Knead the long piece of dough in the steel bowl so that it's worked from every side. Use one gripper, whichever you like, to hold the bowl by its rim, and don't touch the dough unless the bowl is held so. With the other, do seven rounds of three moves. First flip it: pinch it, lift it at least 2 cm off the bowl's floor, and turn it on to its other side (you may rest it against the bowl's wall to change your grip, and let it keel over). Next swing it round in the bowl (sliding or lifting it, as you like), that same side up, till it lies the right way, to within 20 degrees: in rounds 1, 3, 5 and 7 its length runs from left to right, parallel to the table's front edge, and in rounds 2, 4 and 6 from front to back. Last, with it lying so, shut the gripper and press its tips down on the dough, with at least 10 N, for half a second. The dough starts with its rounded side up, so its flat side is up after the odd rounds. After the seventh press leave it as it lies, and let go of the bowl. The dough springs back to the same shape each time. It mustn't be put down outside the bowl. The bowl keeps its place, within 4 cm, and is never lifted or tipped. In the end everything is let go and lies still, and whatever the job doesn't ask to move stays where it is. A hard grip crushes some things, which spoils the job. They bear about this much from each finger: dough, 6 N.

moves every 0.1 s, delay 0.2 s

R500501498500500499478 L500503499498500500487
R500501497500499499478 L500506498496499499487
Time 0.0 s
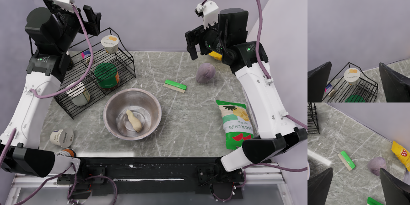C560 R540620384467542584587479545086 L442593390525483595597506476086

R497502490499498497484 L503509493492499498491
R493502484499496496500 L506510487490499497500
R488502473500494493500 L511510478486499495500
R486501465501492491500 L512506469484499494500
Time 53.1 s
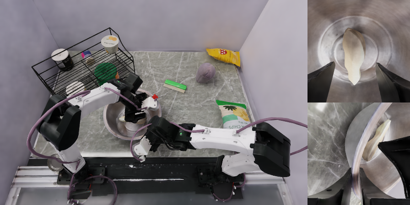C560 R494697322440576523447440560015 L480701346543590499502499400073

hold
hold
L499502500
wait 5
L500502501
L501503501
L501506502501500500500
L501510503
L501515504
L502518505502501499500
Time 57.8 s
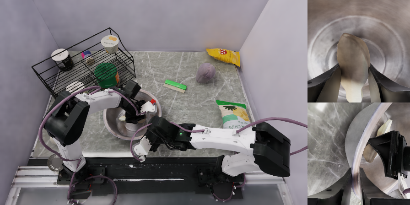C560 R494697322440576523447440560015 L480712347548588501506498400044

L515453515507484476500
L517452519509483474500
L518451523511483473500
L519449526513482472500
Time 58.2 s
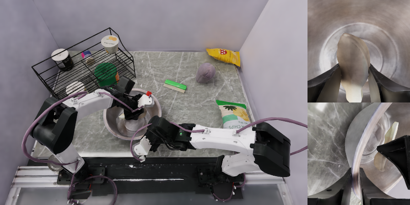C560 R494697322440576523447440560015 L481703350560579512520500402044

L518450527515482471500
L517450526516482471500
L515450525517482471500
L514448525518481470500
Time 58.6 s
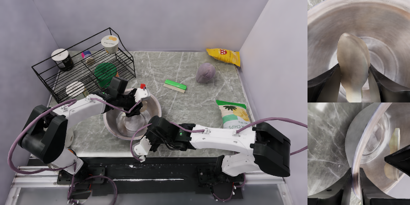C560 R494697322440576523447440560015 L483697354570565529537502407044

L511447525520480471500
L508446525521478471500
L507447524523478472500
L507448522524477471500
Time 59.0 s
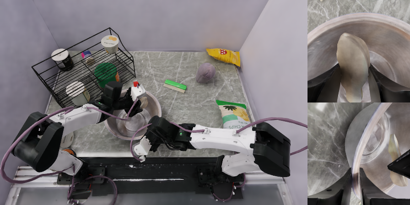C560 R494697322440576523447440560015 L484693356575548546552501415044

L508452518523479473500
L508454516522480475500
L507459516519482478500
L505467515516484481500
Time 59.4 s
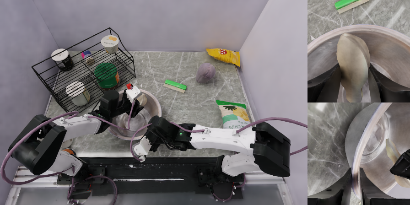C560 R494697322440576523447440560015 L485690358571530564567501426044

L503475511512487484500
L502479509510489487500
L503480507508492489500
L504482505507494491500
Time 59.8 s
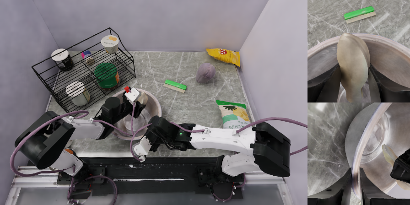C560 R494697322440576523447440560015 L486691359566521573574500433044

L504481505507495491500
L504480504507496492500
L503478504507497492500
L503477504507497492500
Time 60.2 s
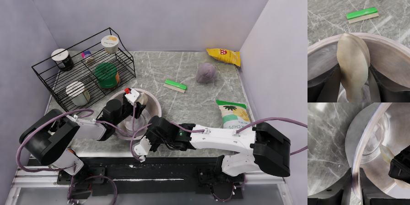C560 R494697322440576523447440560015 L486692360564520574576499435044

L503477504507497492500
L503477504507497492500
L503478504507498493500
L503481503506499494500
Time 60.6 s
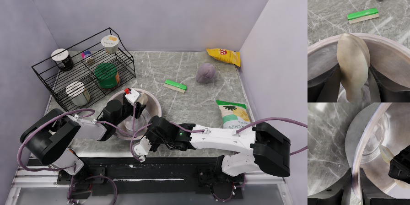C560 R494697322440576523447440560015 L486691360563518576577499436044

L502485503505499495500
L502488502504500496500
L502494502503500498500
L502500502502500499500
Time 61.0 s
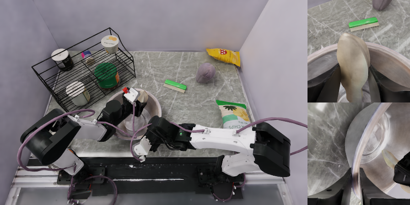C560 R494697322440576523447440560015 L487686361563510577578498437044

L503509503
L504516504501500500500
L504521505500501501500
L504520504
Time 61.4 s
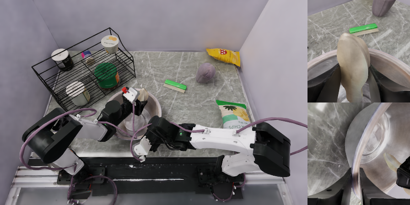C560 R494697322440576523447440560015 L488687362563507578578498437044

L503514503
L503510503500501501500
L502508502
L502509502
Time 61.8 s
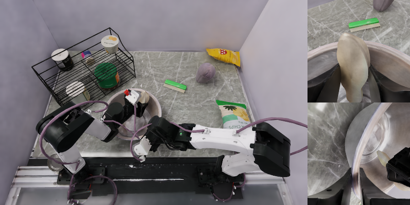C560 R494697322440576523447440560015 L488692363562508578578498437044

L502510502
L502512502499501502500
L502512502498501502500
L502509502
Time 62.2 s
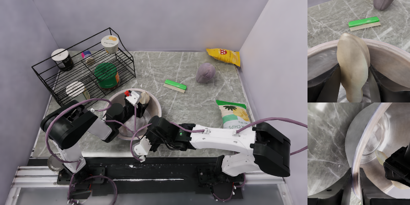C560 R494697322440576523447440560015 L489695363562509578578498438044

L502506502
L502504502
L502502502500501501517
L502503502500501501517
